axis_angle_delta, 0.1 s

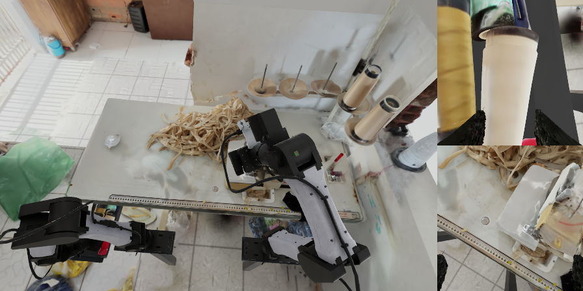R 210 -103 316, 43 25 -87, 50 -87 0, 94. L 27 422 -50, 51 -14 -85, -13 -99 9, 40. Camera -138 -25 926, 53 1 -85, 7 -100 3

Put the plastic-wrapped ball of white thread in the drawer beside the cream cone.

right position: 0.0 0.0 0.0; rotation: -0.09 -0.98 -0.17 0.1; gripper: 9.4
left position: -1.4 0.4 5.1; rotation: -0.05 0.88 0.46 3.8; gripper: 7.6
